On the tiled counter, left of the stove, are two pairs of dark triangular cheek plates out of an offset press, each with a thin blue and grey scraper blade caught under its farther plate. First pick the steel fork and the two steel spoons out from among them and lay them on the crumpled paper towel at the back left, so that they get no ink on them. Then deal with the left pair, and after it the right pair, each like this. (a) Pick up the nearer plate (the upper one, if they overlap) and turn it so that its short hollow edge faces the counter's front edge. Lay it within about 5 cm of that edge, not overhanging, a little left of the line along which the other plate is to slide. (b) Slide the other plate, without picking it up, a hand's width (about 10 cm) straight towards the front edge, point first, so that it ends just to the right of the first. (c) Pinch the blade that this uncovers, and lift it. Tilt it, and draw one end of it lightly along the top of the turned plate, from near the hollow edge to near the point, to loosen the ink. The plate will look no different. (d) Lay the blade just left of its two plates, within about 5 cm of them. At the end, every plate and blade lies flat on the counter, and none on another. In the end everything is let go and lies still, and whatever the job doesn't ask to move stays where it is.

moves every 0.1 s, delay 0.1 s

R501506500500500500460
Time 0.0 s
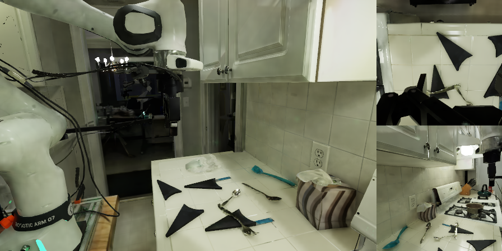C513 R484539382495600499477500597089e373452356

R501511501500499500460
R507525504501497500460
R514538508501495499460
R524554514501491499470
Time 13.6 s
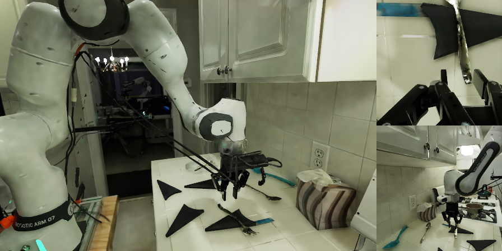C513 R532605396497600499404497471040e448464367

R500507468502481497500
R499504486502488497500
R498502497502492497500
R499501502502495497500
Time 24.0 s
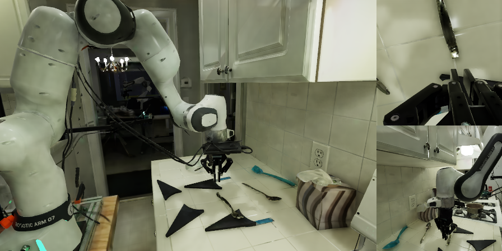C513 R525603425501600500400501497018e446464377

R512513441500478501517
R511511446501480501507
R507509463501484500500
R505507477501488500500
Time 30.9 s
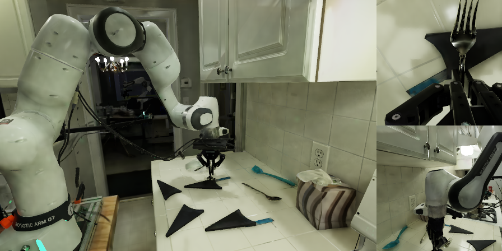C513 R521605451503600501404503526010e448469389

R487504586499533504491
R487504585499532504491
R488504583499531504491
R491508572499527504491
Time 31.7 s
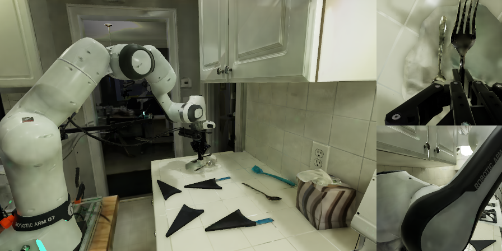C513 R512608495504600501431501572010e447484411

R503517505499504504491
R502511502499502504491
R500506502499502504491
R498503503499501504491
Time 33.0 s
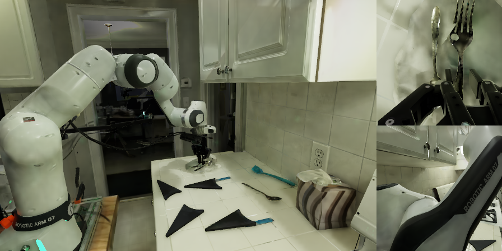C513 R513614497503600501434501575029e449490414

R497501500499501503500
hold
hold
hold
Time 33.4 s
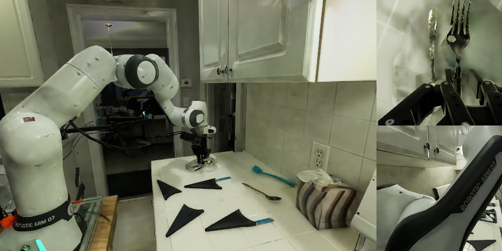C513 R512614497501600500435500576029e449491414

hold
hold
hold
R500495499
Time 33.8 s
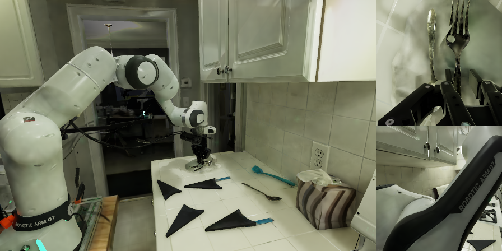C513 R512615497500600500435500576029e449491415

R500491499
R503485496500502500500
R505479492500504500500
R514478478500513500507
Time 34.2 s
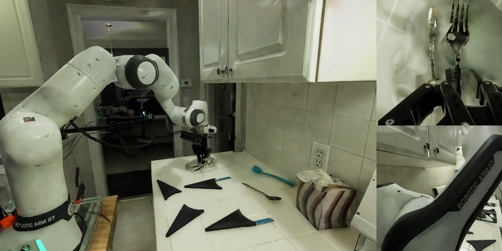C513 R513613497500600500435500576029e449491414

R521478466500521500507
R532483448500532500507
R539489434500541501500
R543493425500547501500
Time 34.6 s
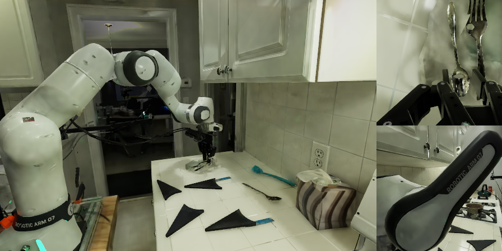C513 R522609489501600500452500588036e450488412

R545494421500550501500
R544495422500551500500
R544495424500552500500
R543495426501552500500
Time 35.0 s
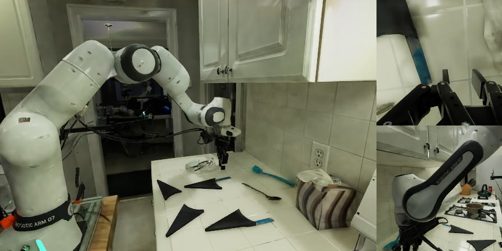C513 R539609466500600499498501600036e454487406

R543495427501552500500
R544496427501552500500
R545498428500552500500
R541499438500547501500
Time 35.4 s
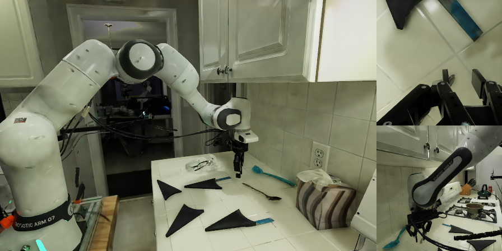C513 R554608444501600500547500588036e458487400

R538502447500541501500
R528505464500531500500
R521507476500523500500
R511507488500515501500
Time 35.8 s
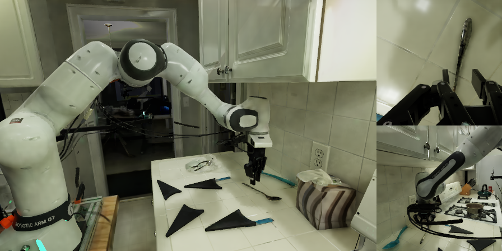C513 R565607427501600500576500565036e462489396

R505506495500510501500
R502504498500506501500
R501503497500505501500
R500503497500504501500
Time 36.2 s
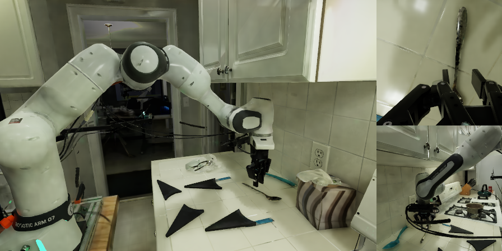C513 R567607426501600500581500559036e463491396

R500503496500504501500
R500503496500503500500
R500502497
hold
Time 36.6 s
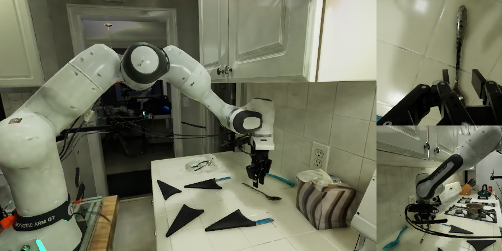C513 R567608425500600500582500557036e463491396

hold
hold
hold
hold
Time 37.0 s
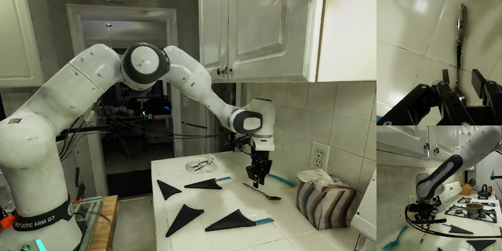C513 R567608425500600500583500556036e463491396

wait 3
R501504502500501499500
R501509505
R500509504499502500500
R501512503
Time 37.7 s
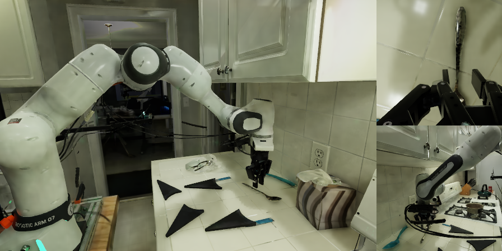C513 R567609426500600500583500555036e463491396

R502513501
R503513501
R504513501
R505512501
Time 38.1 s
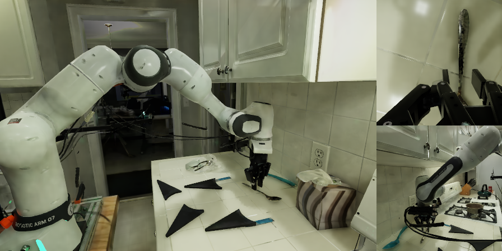C513 R566612426499600500584501554036e464493396

R505510501
R505509501
R505508501
R505507502
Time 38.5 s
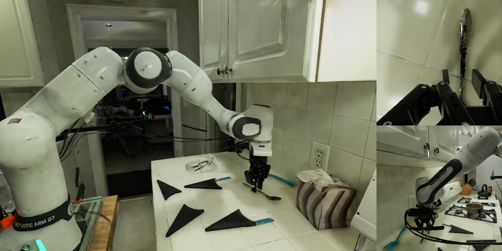C513 R566614426499600499584501555036e464494396

R505505502
R505504502
R505503501
R505503501
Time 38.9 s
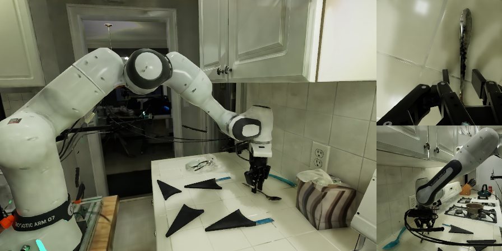C513 R566615426499600499584501555036e465494396

R504503501
R503503501
R502502500
hold
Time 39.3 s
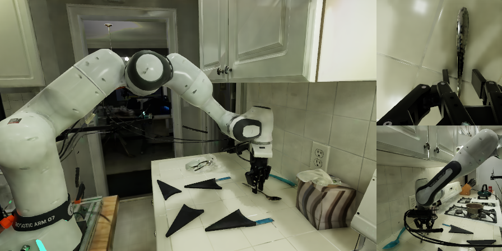C513 R567616427500600499584501554036e465495397

hold
hold
hold
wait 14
R499499500500500500465
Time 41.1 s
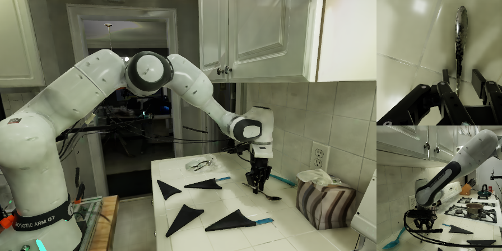C513 R567616427500600499584500554036e465496397

R498499500500500500465
R498499500500500500468
R498500500500500500479
R498500500500500500489
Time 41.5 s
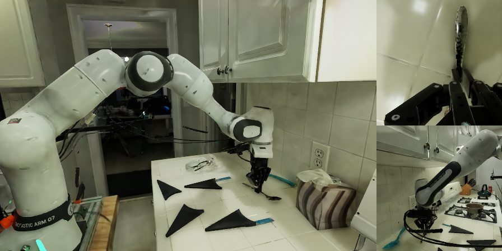C513 R567616426500600499584500554009e465496397

R499500500500500500494
R499500500500500500494
R498500500500500500494
R499500500
R499500500
R499495500
R499490500
R498481503501498500494
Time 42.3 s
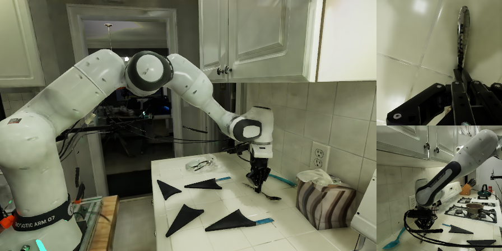C513 R567616426500600499584501554007e465495397

R496472505501497500494
R487470517500489500494
R478471527500482501494
R464480543499472501494
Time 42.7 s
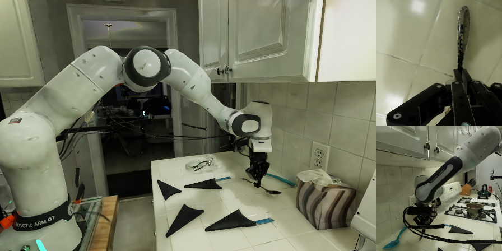C513 R566610429502600500582499558007e463492397

R454488556499464502494
R447494565499458502494
R446496569499455501494
R447497569500454500494
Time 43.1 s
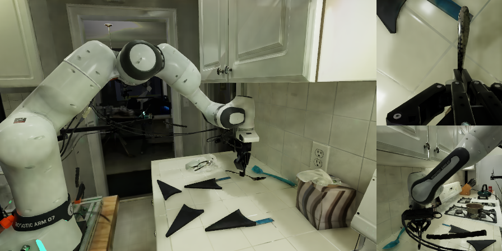C513 R553607447500600500558500581007e457487401

R450496569500453499494
R452496568501453499494
R453496568501452499494
R454496569501452499494
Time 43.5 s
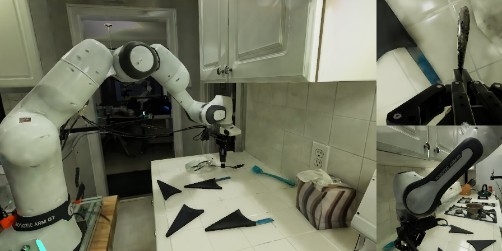C513 R536607470500600500515501599007e452485407

R456496570501453499494
R459496571501454499494
R462497572500454499494
R470504563500460499494
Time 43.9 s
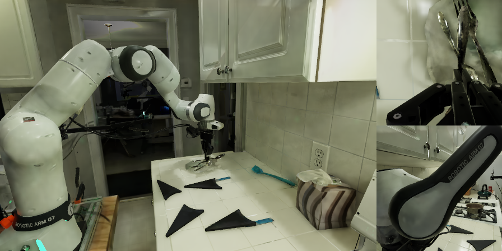C513 R518605491500600501469499595007e448486412

R477512555499465500494
R489519539499475500494
R499523527499482501494
R508522515499490501494
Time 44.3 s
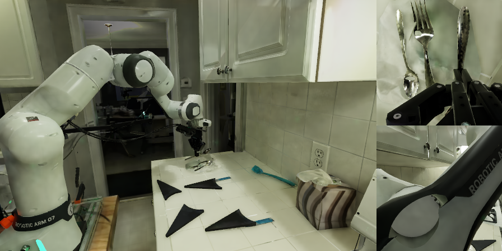C513 R506607507501600501440499580007e445490417

R512519508499494500494
R513513506499496500494
R513508505
R512505506
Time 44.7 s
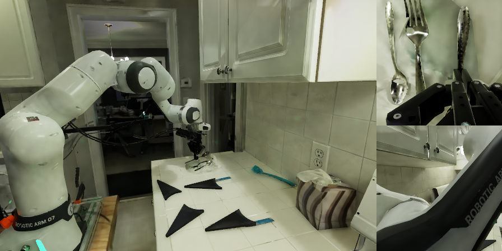C513 R506613508500600500436500576007e446494419

R512504505
R511504505500498500519
R511504504500498500519
R511504504500498500517
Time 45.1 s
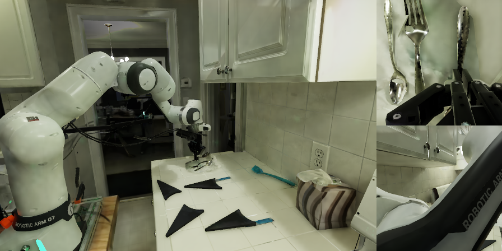C513 R506614509500600500435500576013e447495419

R511504504500498500508
R511504504
R511503504
R511503504
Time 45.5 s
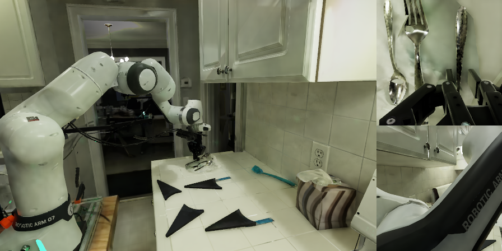C513 R506614509500600500435500576025e447496420

R510502504
R507500504
R504498503
R501497503
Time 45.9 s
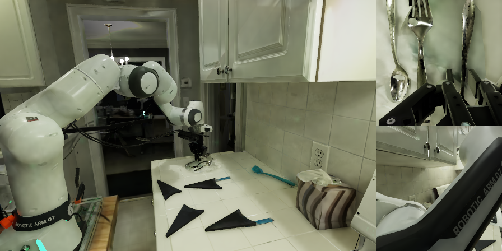C513 R509615509500600500434500575025e448498420

R499497501
R498498500
hold
hold
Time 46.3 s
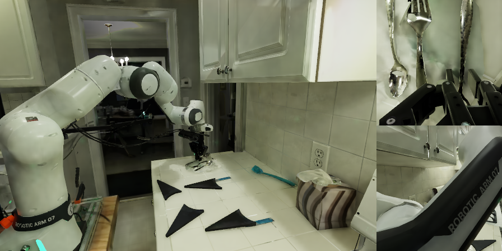C513 R509615510500600501434500575025e448499420

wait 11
R501493500
R501488500
R497478493500497500500
R493470486500493500500
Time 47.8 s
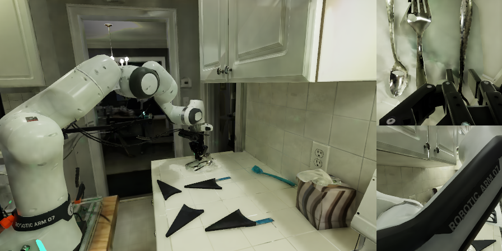C513 R509614510500600501434500575025e448497419

R483468469499484500540
R474468454499476501540
R463477436500465501540
R456486424501458501539
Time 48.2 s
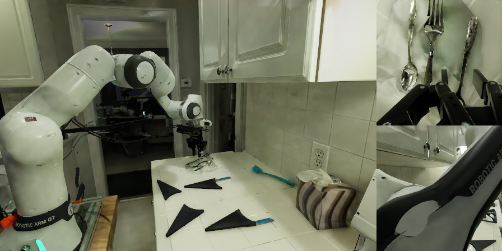C513 R506606503500600499423501563043e446488414

R450492414502453500530
R447495410502452500520
R446495409502451499510
R447493410502450499500
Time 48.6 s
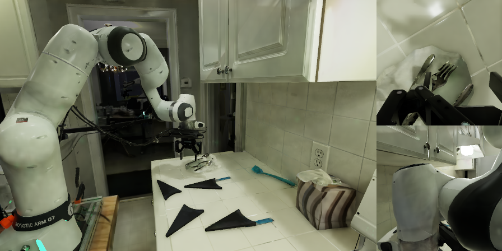C513 R493605481498600498402499522078e442471401

R449497412503450499500
R451501414503451499500
R459507424504456498500
R465511435504461498500
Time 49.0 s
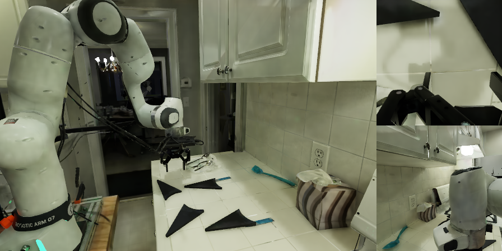C513 R477607454497600497404496472078e434459388

R476510455504471497500
R486507472504479497500
R496502490504487497500
R503497501504493498500
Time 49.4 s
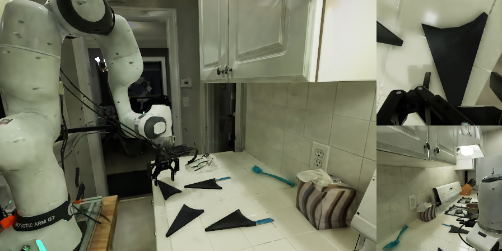C513 R467612438498600497416496445078e429455382

R507495507504497498500
R509494510504498498500
R509495510504499498500
R509495510503500498500
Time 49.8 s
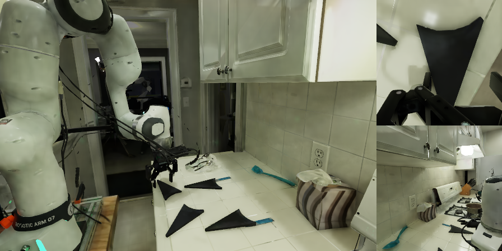C513 R467612436498600498419497442078e429455381

R508496508503500499500
R506497506
R504499505
R502500503
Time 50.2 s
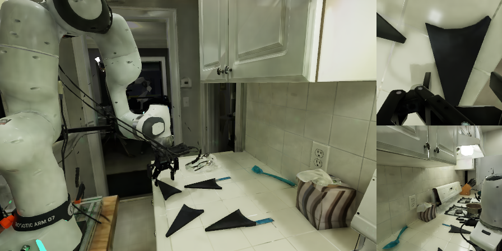C513 R469611438500600500419500441078e429455381

R500501502
R499501502
R499502501
R499502501
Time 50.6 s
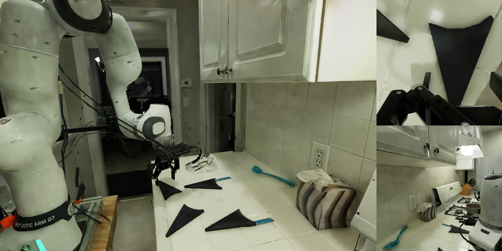C513 R469610438500600501419500441078e429455381

R499502500
R499502500
R499502500
R499502500
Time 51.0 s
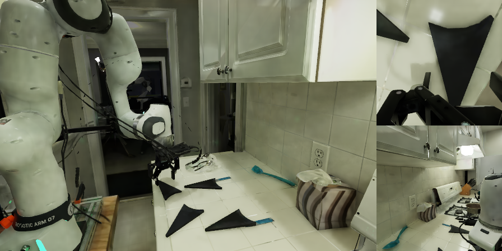C513 R469610439500600501419500442078e429455381

hold
hold
hold
hold
hold
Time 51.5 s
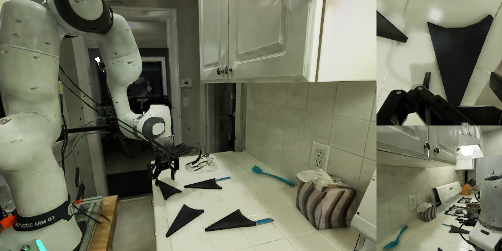C513 R469611439499600501419500442078e429455381

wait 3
R500504500
R500508500
R501511500
R502513501
R503513501
R503511502
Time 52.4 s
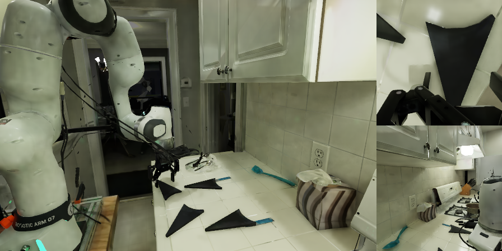C513 R468613438498600500419498441078e431456382

R502509502
R502507502
R502506502
R502505502
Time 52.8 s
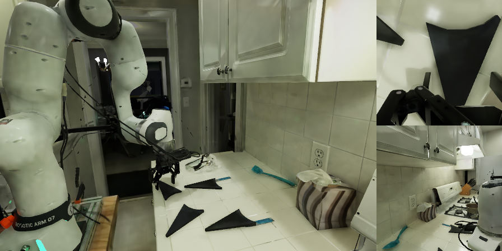C513 R469616438497600500420498441078e434458383

R502504502
R502502501
R502501501
R502501501500502498500
